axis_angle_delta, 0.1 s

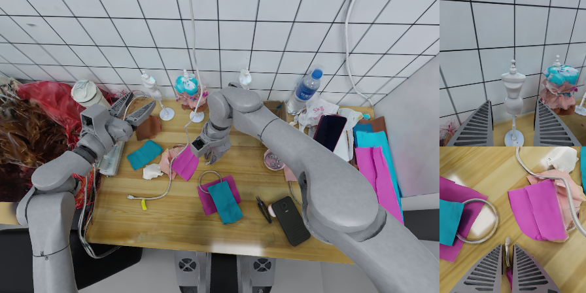R 371 51 17, -17 19 -97, 74 67 0, 18. L 524 268 206, 87 -35 -34, -37 -93 0, 78. Base. Camera 142 -9 788, 34 3 -94, 0 -100 -3

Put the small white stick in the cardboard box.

right position: 0.1 0.1 0.1; rotation: 0.24 -0.92 0.30 0.5; gripper: 1.0
left position: 0.0 0.0 0.0; rotation: 0.99 -0.03 -0.12 0.1; gripper: 8.0
base: 0.0 0.0 0.0
